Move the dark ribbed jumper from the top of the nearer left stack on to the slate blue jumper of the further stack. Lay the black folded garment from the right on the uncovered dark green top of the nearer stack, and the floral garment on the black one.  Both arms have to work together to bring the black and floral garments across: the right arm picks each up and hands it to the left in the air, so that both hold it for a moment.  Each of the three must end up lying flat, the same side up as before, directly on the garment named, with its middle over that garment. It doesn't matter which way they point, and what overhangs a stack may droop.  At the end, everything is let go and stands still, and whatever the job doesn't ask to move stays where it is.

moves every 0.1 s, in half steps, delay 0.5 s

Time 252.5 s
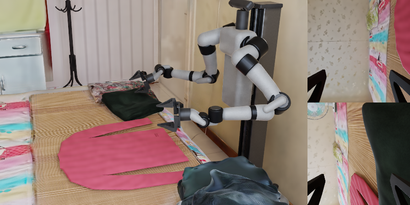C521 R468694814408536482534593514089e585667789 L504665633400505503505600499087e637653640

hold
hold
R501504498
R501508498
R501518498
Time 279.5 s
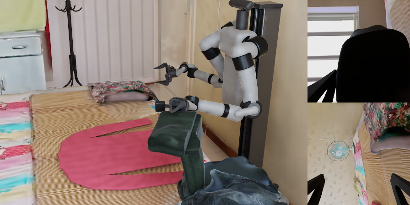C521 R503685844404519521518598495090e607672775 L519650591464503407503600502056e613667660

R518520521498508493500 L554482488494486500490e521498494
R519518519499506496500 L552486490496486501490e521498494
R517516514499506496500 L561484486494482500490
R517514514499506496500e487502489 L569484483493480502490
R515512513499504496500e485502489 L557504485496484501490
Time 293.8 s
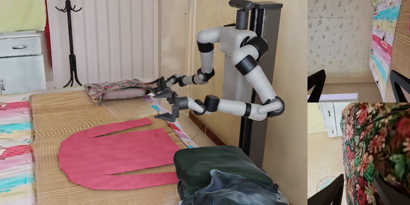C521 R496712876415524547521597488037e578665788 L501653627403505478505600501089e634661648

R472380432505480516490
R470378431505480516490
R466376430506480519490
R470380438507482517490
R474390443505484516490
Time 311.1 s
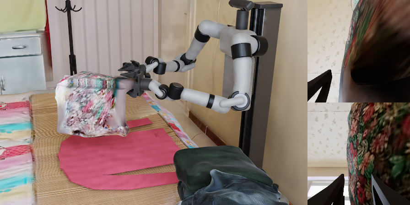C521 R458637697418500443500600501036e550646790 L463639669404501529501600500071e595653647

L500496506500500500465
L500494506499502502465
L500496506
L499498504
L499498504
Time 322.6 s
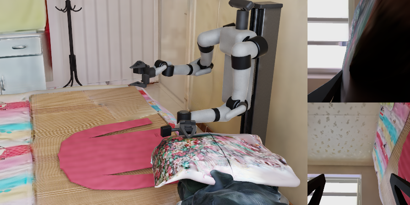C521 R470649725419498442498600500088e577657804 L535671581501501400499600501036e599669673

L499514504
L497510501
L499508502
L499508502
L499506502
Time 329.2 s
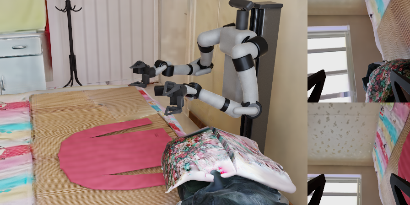C521 R470649725419498442498600500088e577657804 L511644610447516417509599514089e614669663

hold
hold
hold
hold
hold
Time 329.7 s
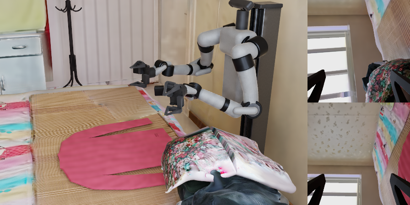C521 R470649725419498442498600500088e577657804 L512644610447516417509599514089e614669663

done
